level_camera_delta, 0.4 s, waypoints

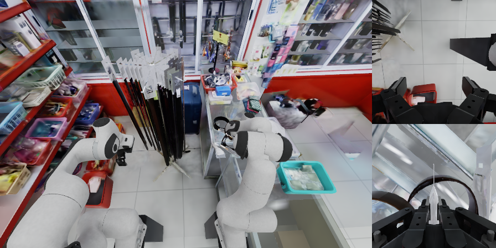R 418 1063 661, 0 100 0, -75 0 -67, 9. L -365 812 395, 1 100 -2, 4 -3 -100, 85. Camera 1125, -1 78 62, 100 1 0

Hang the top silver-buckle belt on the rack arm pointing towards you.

R499499498500500500491
